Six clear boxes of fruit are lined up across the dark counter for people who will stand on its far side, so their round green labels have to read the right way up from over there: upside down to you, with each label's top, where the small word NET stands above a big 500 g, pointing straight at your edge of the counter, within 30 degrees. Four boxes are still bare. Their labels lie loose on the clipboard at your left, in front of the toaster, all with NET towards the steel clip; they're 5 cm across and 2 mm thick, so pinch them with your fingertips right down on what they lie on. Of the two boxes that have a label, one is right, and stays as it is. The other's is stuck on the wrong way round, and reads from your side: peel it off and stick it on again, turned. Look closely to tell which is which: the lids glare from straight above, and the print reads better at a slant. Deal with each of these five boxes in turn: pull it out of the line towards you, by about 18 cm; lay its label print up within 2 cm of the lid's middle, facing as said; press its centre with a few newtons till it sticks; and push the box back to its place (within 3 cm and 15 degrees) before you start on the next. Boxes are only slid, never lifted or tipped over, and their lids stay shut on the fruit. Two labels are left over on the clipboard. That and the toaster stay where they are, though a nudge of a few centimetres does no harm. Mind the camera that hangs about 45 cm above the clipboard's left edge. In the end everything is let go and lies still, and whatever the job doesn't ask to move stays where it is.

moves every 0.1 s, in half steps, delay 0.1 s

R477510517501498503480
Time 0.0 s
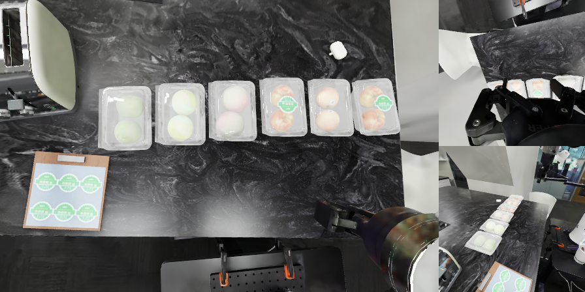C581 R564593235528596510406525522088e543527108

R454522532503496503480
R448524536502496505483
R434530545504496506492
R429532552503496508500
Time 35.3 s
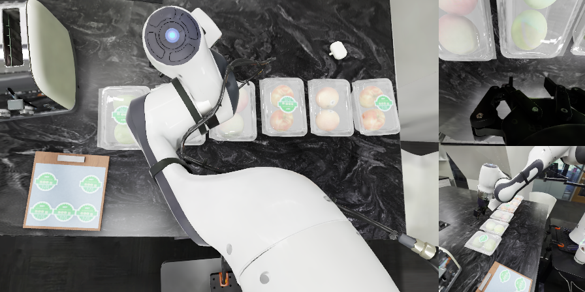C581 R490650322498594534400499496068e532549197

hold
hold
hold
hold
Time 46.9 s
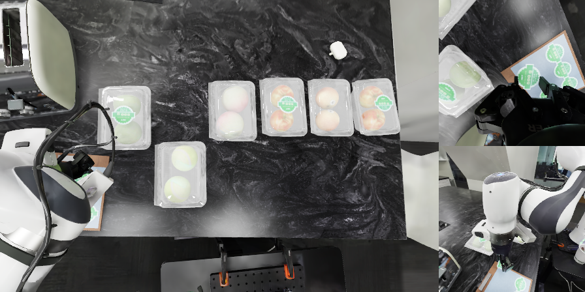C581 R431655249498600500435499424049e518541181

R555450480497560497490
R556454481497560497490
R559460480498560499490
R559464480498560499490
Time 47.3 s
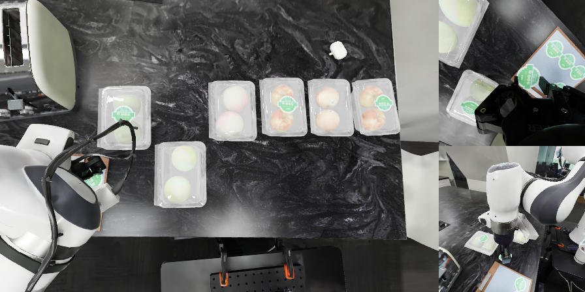C581 R437651249499600500416499446049e520537177

R559470480498562499490
R556472481500562500490
R556476483499560502490
R553478484499560502490
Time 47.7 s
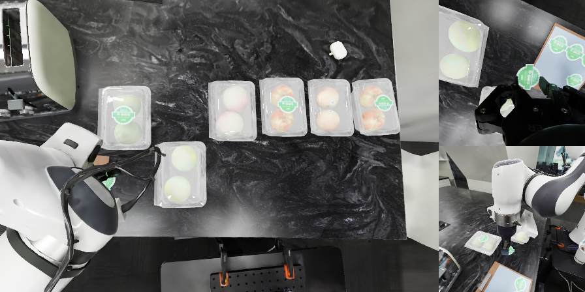C581 R446649249500600500404500473049e523534173

R552478486501560503490
R552480488501560503490
R550480487501560503490
R550480487500560504490
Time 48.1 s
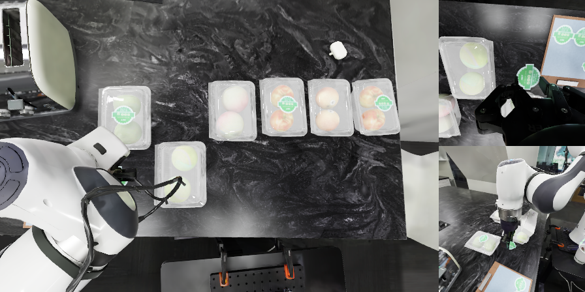C581 R454649250501600500400501501049e526532171

R550480487500562504490
R550480487500562504490
R552480488501560503490
R552480488503560503490
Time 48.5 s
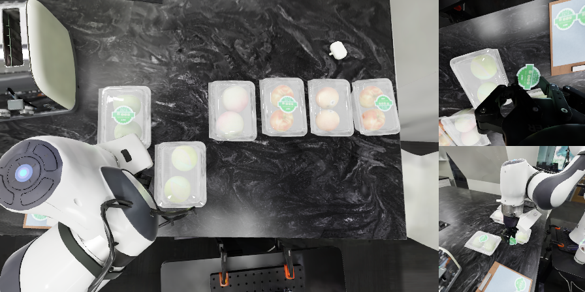C581 R461650250501600500405501530049e528530168

R550480487502560505490
R550480487502562505490
R552480488500562504490
R551480489500560504490
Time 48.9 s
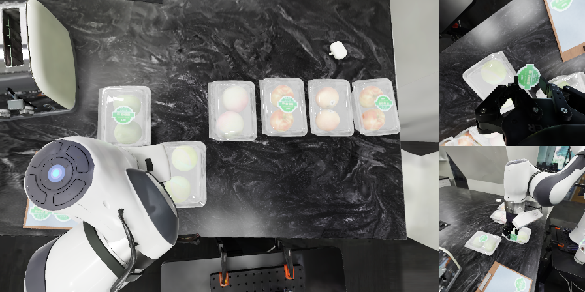C581 R469650250501600501417501556049e531528166

R550482491500560504490
R548486491500560504490
R548488491500562504490
R547490490502562505490
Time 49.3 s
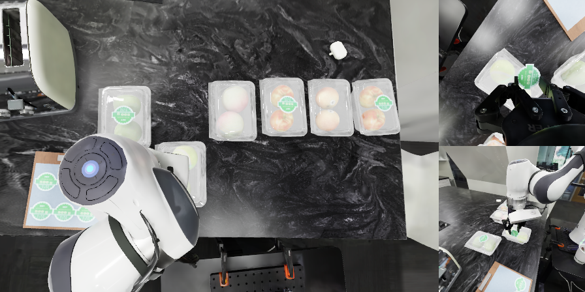C581 R476650251502600500437501577049e533527164

R547494490502562505490
R545494489502560505490
R530492488500544504490
R528492489500540504490
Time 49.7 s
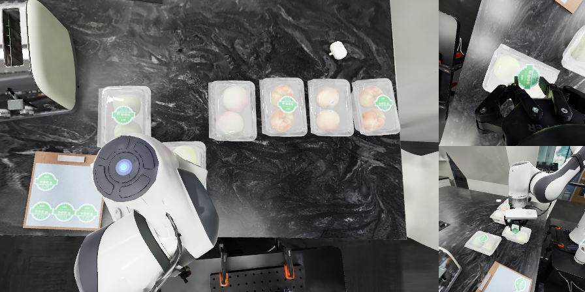C581 R484651252502600501461500592049e535526163

R523492490500540504490
R523492490502540505490
R517490489502530505490
R515488489500526504490
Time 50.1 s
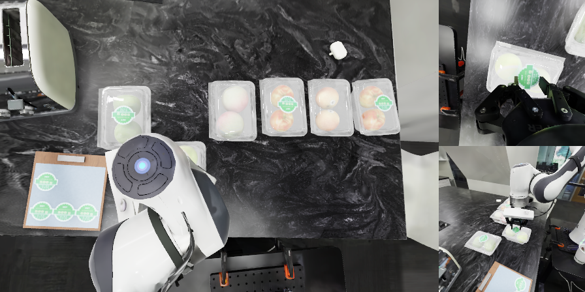C581 R488653252502600500477500597049e536526163

R512488490500524504490
R514488490500526504490
R514490490502526505490
R516490491502528505490
